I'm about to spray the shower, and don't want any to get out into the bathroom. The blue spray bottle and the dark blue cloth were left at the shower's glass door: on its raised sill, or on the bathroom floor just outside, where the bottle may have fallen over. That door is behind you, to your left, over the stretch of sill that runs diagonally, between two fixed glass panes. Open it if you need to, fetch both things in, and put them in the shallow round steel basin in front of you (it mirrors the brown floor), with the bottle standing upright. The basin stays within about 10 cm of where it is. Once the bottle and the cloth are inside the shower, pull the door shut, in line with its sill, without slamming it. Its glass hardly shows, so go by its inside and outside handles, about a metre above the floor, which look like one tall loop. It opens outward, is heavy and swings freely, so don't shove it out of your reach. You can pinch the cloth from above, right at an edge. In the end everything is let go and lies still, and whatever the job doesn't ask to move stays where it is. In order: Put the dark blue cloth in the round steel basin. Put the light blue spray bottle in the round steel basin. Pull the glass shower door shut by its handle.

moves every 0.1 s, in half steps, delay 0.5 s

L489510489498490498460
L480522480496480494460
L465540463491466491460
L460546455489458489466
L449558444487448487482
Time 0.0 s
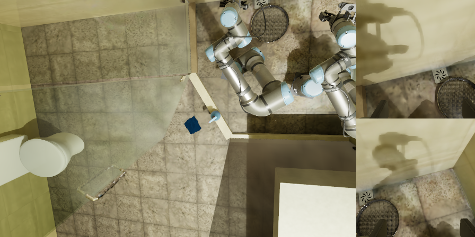C610 R603848318509587549598502479088 L482848342506588548599502484087

L445562438487442487489
L440568435487438485500
L442568432485436485500
L444570432485436485500
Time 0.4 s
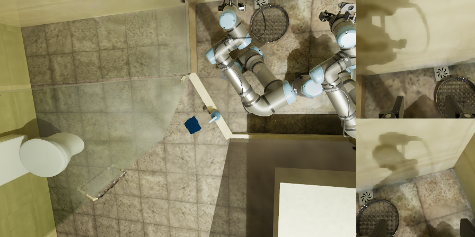C610 R603848318509587549598502479088 L477854336502589545600497501047

L446570430485436487500
L446568430487436489500
L448568428485434489500
L450568428485434487500
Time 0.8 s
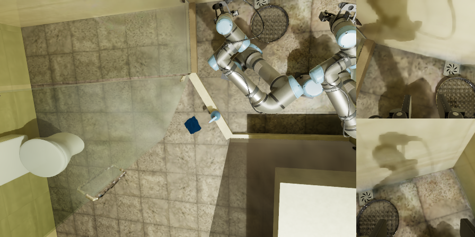C610 R603848318509587549598502479088 L467865325495593536591489539036

L452568426485436487500
L452566424487436487500
L453566422485436489500
L457564419485434489500
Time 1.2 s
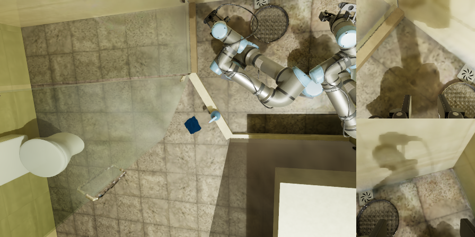C610 R603848318509587549598502479088 L457878312490596524567488573036

L459564419485436489500
L461562417487436489500
L463562415487436489500
L467560410487434491500
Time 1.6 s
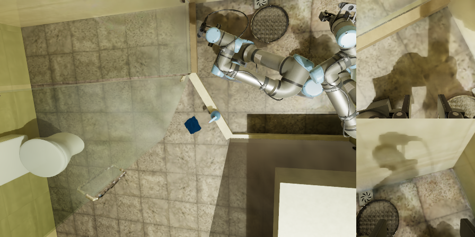C610 R603848318509587549598502479088 L448890299491599511531492595036

L470558408487434491500
L474554406488434495500
L476552406488434495500
L480548401488434499500
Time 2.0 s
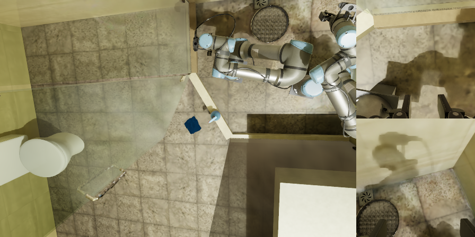C610 R603848318509587549598502479088 L441902284496600499490500600036

L482546399490434499500
L479542393490434501500
L477542392492434499500
L468540378494434498500
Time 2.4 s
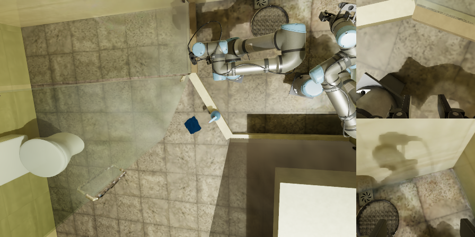C610 R603848318509587549598502479088 L435912267502600491451509587036

L461538367496434498500
L450536354500436498500
L443538348502440498500
L433538345504448502500
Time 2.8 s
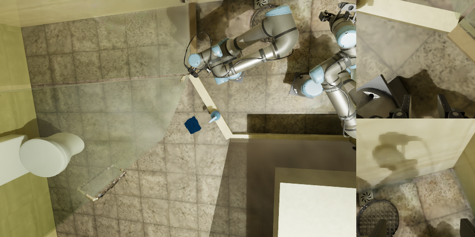C610 R603848318509587549598502479088 L431920248507599486420514558036

L429540347506454502500
L428544351506460503500
L426550352504464504500
L428556353502466506500
